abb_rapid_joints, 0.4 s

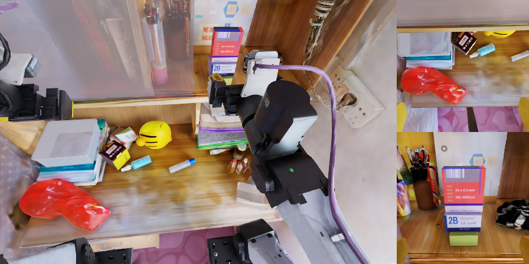R joints 10 42 45 -2 9 -1, 304 -181 548, 100 2 1, 2 -100 1, 92. L joints 12 77 98 -84 5 10, 274 254 489, 47 1 -88, 2 -100 0, 93. Camera -40 -34 807, 60 -11 -79, -11 -99 6
T_ROB_R: MoveAbsJ [9.7,42.4,44.8,-1.9,8.8,-0.5], vmax, fine, tool0;
T_ROB_R: g_MoveTo 92.0;
T_ROB_L: MoveAbsJ [12.4,76.7,98.2,-83.5,5.4,10.2], vmax, fine, tool0;
T_ROB_L: g_MoveTo 92.8;

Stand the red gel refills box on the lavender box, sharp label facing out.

T_ROB_R: MoveAbsJ [10.4,41.9,44.9,-4.1,10.0,-0.7], vmax, fine, tool0;
T_ROB_R: g_MoveTo 93.0;
T_ROB_L: g_MoveTo 93.0;
